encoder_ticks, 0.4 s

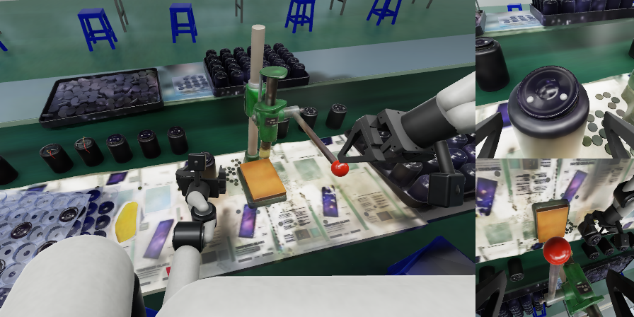R joints -81 91 -75 -132 -61 -49 -12, 351 -158 292, 28 41 -87, -30 89 33, 89. L joints 33 6 -5 -124 -7 12 -4, 536 156 61, 98 -6 -19, -6 -100 -1, 89. Torso joints 599. Base. Camera 65 60 583, 70 0 -72, 0 -100 0
1123,3079,1190,543,1349,1493,1908,89,2420,2113,1994,635,1967,2190,2005,89,599,0,0,2048

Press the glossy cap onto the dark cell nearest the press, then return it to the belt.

1123,3079,1190,543,1349,1493,1908,90,2404,2106,1994,653,1967,2190,2005,90,599,0,0,2048
